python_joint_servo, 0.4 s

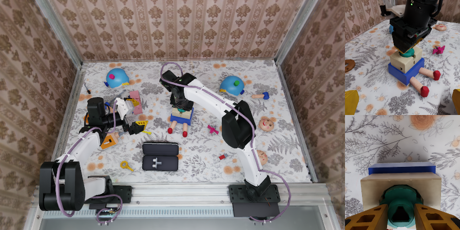R joints 41 126 114 -67 12 57, 373 -18 109, 27 -5 -96, -27 -96 -2, 25. L joints -1 70 32 7 59 29, 296 159 183, 42 -86 -27, -90 -44 -1, 93. Camera -154 6 958, 49 2 -87, 0 -100 -3
right.servo_j([0.724, 2.197, 1.983, -1.173, 0.217, 0.996])
right.gripper.move(0.025)
left.servo_j([-0.017, 1.223, 0.558, 0.120, 1.030, 0.509])
left.gripper.move(0.093)

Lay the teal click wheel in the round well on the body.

right.servo_j([0.723, 2.214, 1.992, -1.182, 0.219, 0.996])
right.gripper.move(0.000)
